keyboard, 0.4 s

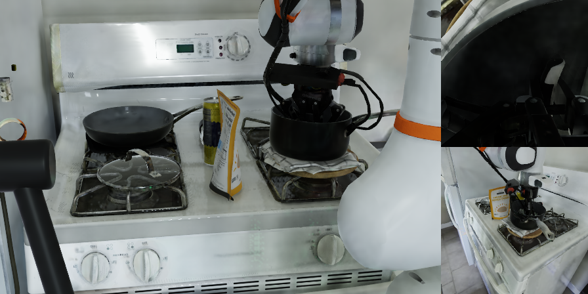R 187 418 1121, 1 100 0, -89 1 46, 16. Camera 494, 0 36 93, 100 0 0

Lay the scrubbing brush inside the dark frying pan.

> r61 x16
